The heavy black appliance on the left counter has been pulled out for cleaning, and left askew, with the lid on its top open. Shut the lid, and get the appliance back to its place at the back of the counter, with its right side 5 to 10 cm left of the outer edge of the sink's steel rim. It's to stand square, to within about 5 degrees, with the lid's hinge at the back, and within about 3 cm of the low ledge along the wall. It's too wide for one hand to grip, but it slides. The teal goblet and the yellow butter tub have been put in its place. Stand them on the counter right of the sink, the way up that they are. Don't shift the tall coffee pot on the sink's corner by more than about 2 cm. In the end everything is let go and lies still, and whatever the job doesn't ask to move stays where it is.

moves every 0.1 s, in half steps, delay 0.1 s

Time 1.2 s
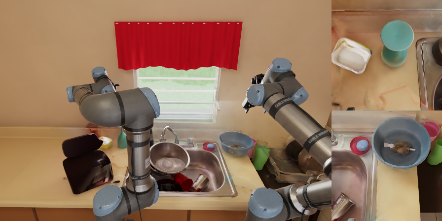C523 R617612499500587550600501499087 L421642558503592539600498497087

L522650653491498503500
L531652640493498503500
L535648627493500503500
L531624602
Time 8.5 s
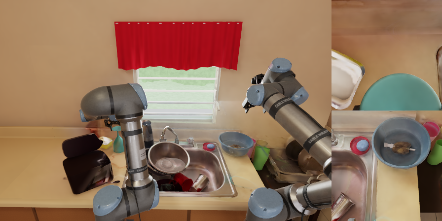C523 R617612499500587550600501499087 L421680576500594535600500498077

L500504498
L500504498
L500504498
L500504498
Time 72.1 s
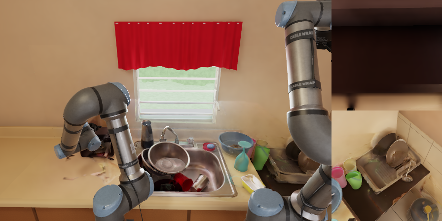C523 R667543477538582543575500434087 L387704555501586551600500498087

L505502519
L505502517
L505502517
L506502515
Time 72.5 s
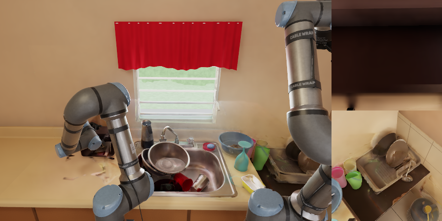C523 R667543477538582543575500434087 L387704557501586551600500498087

L506502515
L504502513
L504502513
L504502511
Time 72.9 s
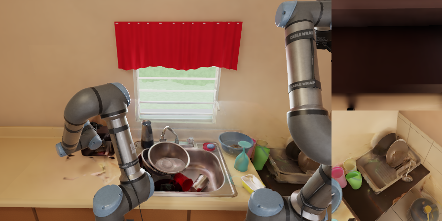C523 R667543477538582543575500434087 L388704558501586551600500498087

L504502511
L504502511
L504502511
L505502509
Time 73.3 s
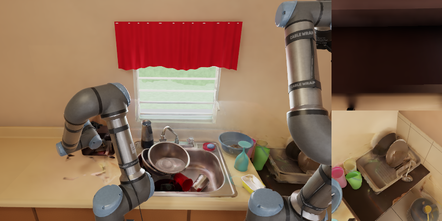C523 R667543477538582543575500434087 L388704559501586551600500498087

L505502509
L503502509
L503502509
L503504509
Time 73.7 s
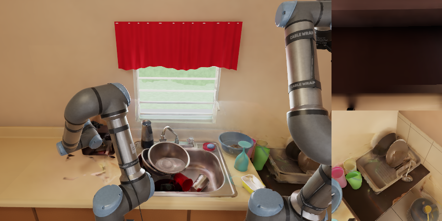C523 R667543477538582543575500434087 L388704560501586551600500498087

L505504509
L503504507
L503502507
L503502505
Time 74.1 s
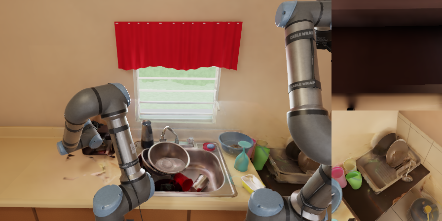C523 R667543477538582543575500434087 L388704561501586551600500498087

L504502503
L504502503
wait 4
L502476486
L504450474
L504406460
L506372448
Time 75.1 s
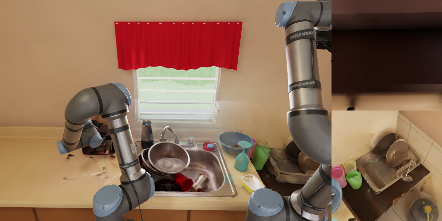C523 R667543477538582543575500434087 L389700560501586551600500497087

L508344449
L511328453
L509364467
L508356473498500500500
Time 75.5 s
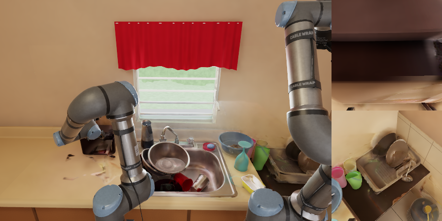C523 R667543477538582543575500434087 L390682554501586551600500497087

L510352475
L510342475
L510334473
L507372479
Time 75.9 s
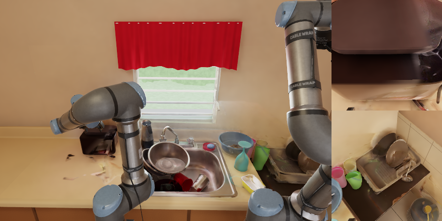C523 R667543477538582543575500434087 L391664552502587550600500497087

L506412485
L504450490
L501476494
L500490498
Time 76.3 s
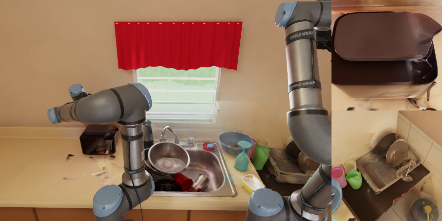C523 R667543477538582543575500434087 L391653550501587550600500497087

hold
L498508502
L498510502
L498510502
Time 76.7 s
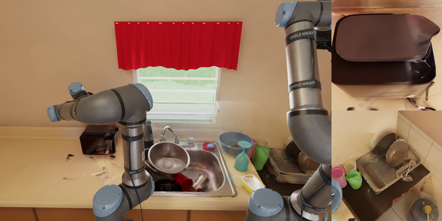C523 R667543477538582543575500434087 L391652550501587550600500497087

L500512502
L500510500
L502506500
hold
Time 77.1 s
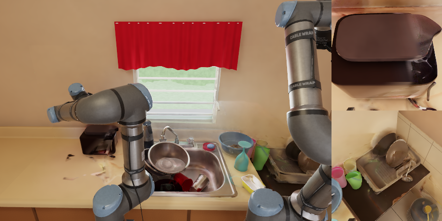C523 R667543477538582543575500434087 L391653550501587550600500497087

hold
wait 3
L500498502
L493498505498504502500
L484500514497510504500
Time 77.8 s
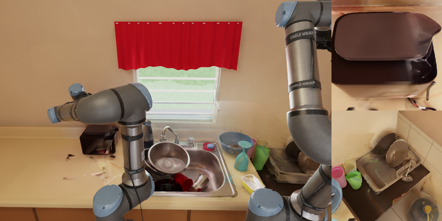C523 R667543477538582543575500434087 L391653550502587550600500497087

L474502522495518505500
L463508531495528507500
L451512539493536509500
L442518548492544511500
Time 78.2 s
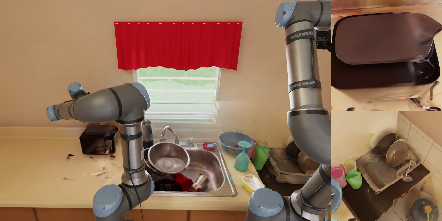C523 R667543477538582543575500434087 L389654553504588548599502489087

L433524554492550513500
L426530559492556513500
L419536564492562515500
L414542568492568513500
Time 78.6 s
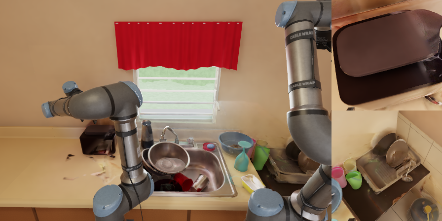C523 R667543477538582543575500434087 L381656559509590543595506468087

L410550569494572513500
L408558569494576511500
L406566568496578512500
L409572565498580510500
